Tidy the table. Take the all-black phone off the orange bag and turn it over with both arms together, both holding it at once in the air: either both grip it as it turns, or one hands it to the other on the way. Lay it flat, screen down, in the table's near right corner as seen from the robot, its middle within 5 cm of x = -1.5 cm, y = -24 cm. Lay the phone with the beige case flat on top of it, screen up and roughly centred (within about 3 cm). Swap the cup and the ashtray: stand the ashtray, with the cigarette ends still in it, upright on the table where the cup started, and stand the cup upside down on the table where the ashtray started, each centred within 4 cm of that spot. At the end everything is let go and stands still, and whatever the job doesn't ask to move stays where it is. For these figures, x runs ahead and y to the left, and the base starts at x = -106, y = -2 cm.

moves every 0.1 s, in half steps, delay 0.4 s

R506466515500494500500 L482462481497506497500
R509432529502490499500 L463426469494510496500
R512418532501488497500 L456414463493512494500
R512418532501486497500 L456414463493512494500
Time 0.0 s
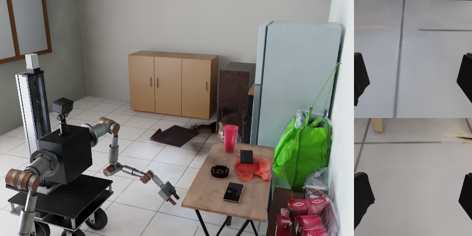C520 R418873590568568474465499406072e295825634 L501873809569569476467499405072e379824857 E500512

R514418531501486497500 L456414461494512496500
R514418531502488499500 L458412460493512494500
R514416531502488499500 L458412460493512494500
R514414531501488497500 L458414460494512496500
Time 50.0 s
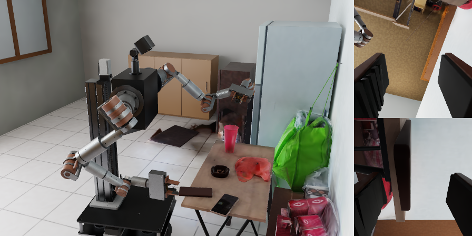C520 R504730625594497465498400501050e375690627 L590649737464518408591528470040e557675833 E500554

R483498505e496500478
R485458507
R481416508
R484400503
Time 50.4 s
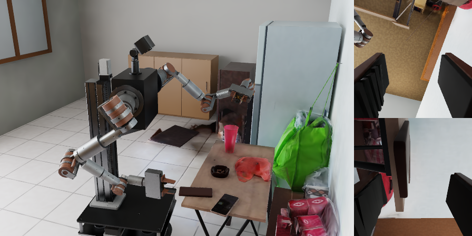C520 R499729627594497465498400502050e372687626 L590649737464518408591528470040e557675833 E500554

R494396499e470460479
R498440498e486484478
R498486502
hold
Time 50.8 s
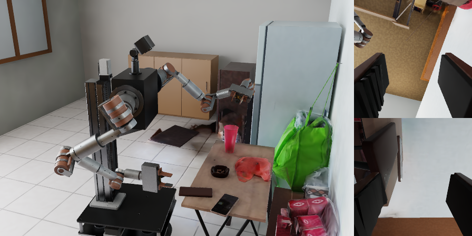C520 R496718628594497466497400502050e367682624 L590649738464518408591528470040e557675833 E500554

hold
hold
hold
Re502502500
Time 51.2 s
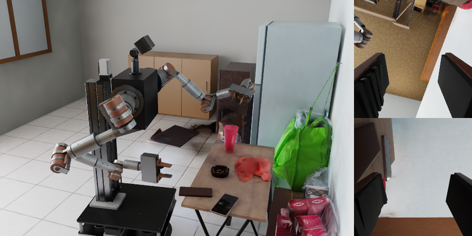C520 R495707628594497466498400502050e364677621 L590649737464518408591528470040e557675833 E500554

R498504498499498496500e502506489
R497508494499494492500e503510475
R494512491496490489500e505514462
R493516485494486487500e507516450
R493520483493482485500e509518437
R494522479495478483500e515520428
R495524472493474483500e520522421
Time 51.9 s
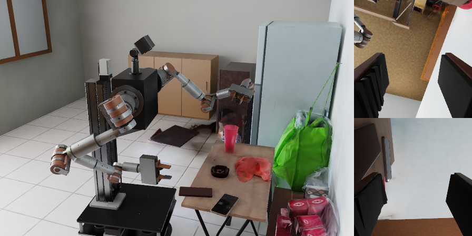C520 R494709627595494468494400501050e364678618 L590649737464518408591528470040e557675833 E500554

R496522466492470481500e525520414
R499522462492466481500e532520409
R502522457493462483500e537518406
R505520452493460485500e543514404
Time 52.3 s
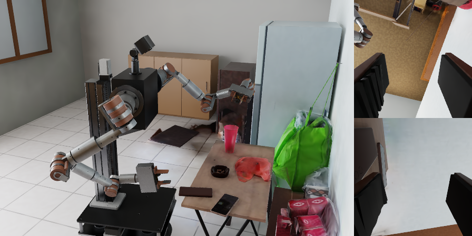C520 R493713623597481482482402503050e367683605 L590649737464518408591528470040e557675833 E500554

R511518447492458487500e549512403
R514516443492456489500e555508404
R517512438493456493500e558502408
R521508437491458498500e561496411
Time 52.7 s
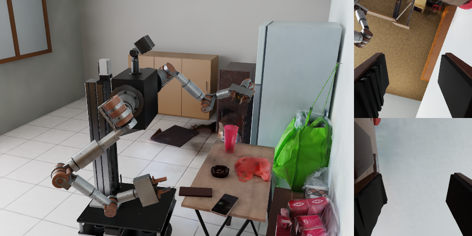C520 R492718615594468508468405500050e374686586 L590649737464518408591528470040e557675833 E500554

R525504436490460502500e562492417
R527502436491460504500e561488424
R527496436489464506500e561486432
R529494440489470506500e556484441
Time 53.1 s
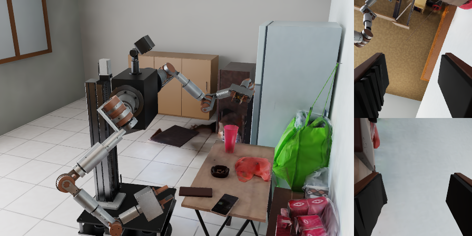C520 R495721603585464539464407492050e385687567 L590649737464518408591528470040e557675833 E500554

R527492446491474508500e552484450
R524490455491478508500e543484457
R520490464493484507500e535484467
R515492473495490505500e526488477
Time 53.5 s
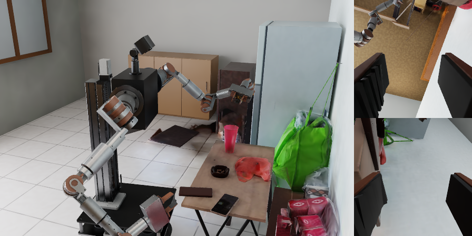C520 R500721588570471565471405488050e398685550 L590649737464518408591528470040e557675833 E500554

R509494484496494503500e516492487
R505496493e507498495
hold
hold
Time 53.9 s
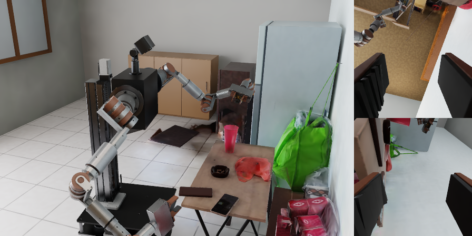C520 R504720580562478575478403490050e405682543 L590649737464518408591528470040e557675833 E500554

hold
hold
R510504498498498500500e510504500
R535518493497494505500e535518500
